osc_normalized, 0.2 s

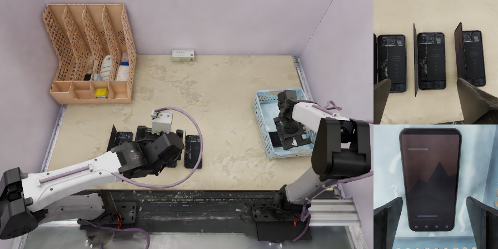R 281 -382 24, 3 -49 -87, -100 -8 1, 88. L 205 106 149, 77 -9 -63, -12 -99 -1, 88. Camera -111 33 859, 48 -1 -88, -2 -100 1

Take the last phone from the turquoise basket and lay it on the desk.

[-0.002, -0.002, 0.000, 0.000, 0.000, 0.000, -1.00, 0.000, 0.000, 0.000, 0.000, 0.000, 0.000, -1.00]
